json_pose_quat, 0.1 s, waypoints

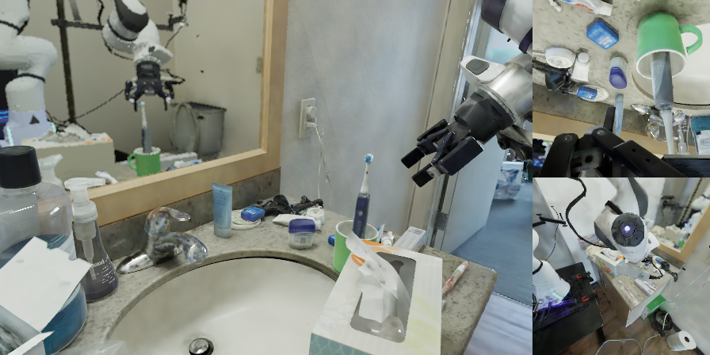R 497 -162 197, 54 39 -75, -62 79 -3, 88. Camera 242 426 386, 68 -65 -33, -68 -73 4
{"arm": {"position": [0.497, -0.162, 0.197], "rotation": [0.341, -0.311, 0.881, 0.101], "gripper": 0.088}}

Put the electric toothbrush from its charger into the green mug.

{"arm": {"position": [0.486, -0.154, 0.198], "rotation": [0.334, -0.306, 0.883, 0.120]}}
